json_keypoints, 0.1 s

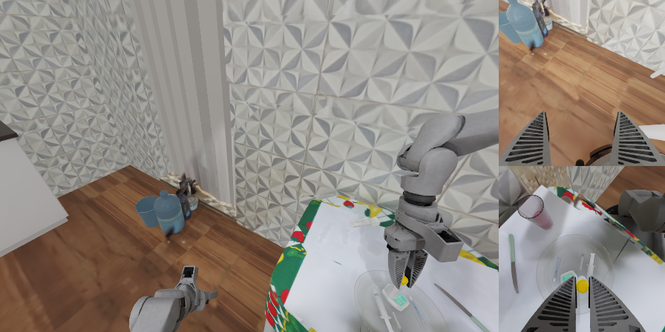R 334 -382 143, -27 -7 -96, -8 100 -5, 22. L 442 218 -152, 51 -2 -86, -1 -100 2, 119. Base. Camera 47 23 692, 84 1 -54, 0 -100 0
{"right": {"points": [365.8, -373.7, 258.0, 335.4, -402.4, 143.6, 332.3, -360.8, 141.6]}, "left": {"points": [381.1, 220.5, -48.4, 441.2, 148.4, -150.4, 442.5, 287.3, -153.2]}, "base": [0.0, 0.0, 0.000]}

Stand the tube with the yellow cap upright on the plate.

{"right": {"points": [340.1, -409.3, 250.8, 306.2, -427.7, 136.1, 306.5, -396.8, 135.3]}, "left": {"points": [381.0, 220.5, -48.4, 441.1, 148.4, -150.4, 442.4, 287.3, -153.3]}}
